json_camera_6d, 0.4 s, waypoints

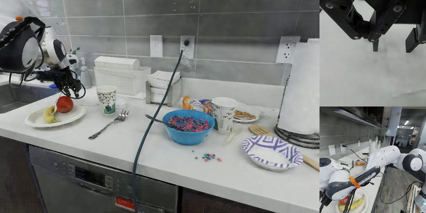R -453 -59 1024, 9 77 63, 96 9 -25, 48. Camera 366, -1 -92 -39
{"arm": {"position": [-0.453, -0.059, 1.024], "rotation": [0.249, -0.629, 0.737, 0.965, 0.092, -0.247], "gripper": 0.048}}

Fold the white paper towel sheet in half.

{"arm": {"position": [-0.452, -0.044, 1.031], "rotation": [0.251, -0.627, 0.737, 0.965, 0.098, -0.245], "gripper": 0.048}}
